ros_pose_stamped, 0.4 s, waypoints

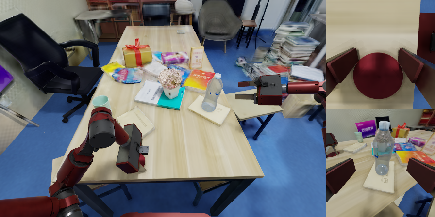R 649 -334 182, 40 84 -36, 90 -43 0, 91. L 401 91 16, 2 -32 -95, -100 -2 -1, 69. Base. Head 0 45. Camera 97 0 613, 71 1 -70, 1 -100 -1
right_pose: {position: {x: 0.6492, y: -0.3339, z: 0.1825}, orientation: {x: -0.697, y: -0.439, z: -0.480, w: 0.303}}
right_gripper: {position: 0.0913}
left_pose: {position: {x: 0.4008, y: 0.0913, z: 0.0155}, orientation: {x: 0.703, y: -0.693, z: 0.118, w: 0.107}}
left_gripper: {position: 0.0693}
base: {forward: 0.0000, left: 0.0000, turn_left: 0.000}
head: {pan: 0.000, tilt: 0.780}

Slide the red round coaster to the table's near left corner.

right_pose: {position: {x: 0.6491, y: -0.3338, z: 0.1825}, orientation: {x: -0.697, y: -0.439, z: -0.480, w: 0.303}}
right_gripper: {position: 0.0920}
left_pose: {position: {x: 0.3947, y: 0.1121, z: 0.0151}, orientation: {x: 0.694, y: -0.702, z: 0.115, w: 0.113}}
head: {pan: 0.000, tilt: 0.779}
